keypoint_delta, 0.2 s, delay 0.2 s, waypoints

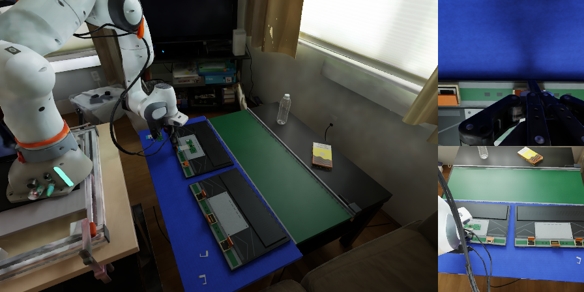R -232 796 906, 0 100 -1, -38 1 93, 0. Camera 856, 0 66 75, 100 0 0

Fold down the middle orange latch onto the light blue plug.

R519501506499500503500500503
